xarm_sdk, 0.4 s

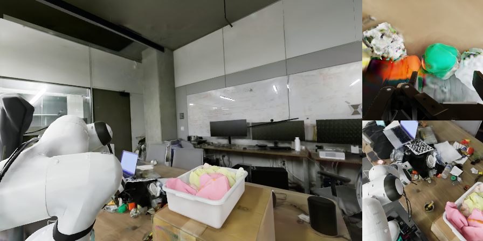R 492 593 80, 45 29 -85, -55 84 -1, 74. Camera -89 -382 616, 81 58 1, 58 -81 -6
arm.set_servo_cartesian([492.5, 593.4, 79.9, -179.4, 32.3, -146.4])
arm.set_gripper_position(715)

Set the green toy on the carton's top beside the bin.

arm.set_servo_cartesian([498.6, 601.2, 70.2, -180.0, 31.8, -151.7])
arm.set_gripper_position(706)
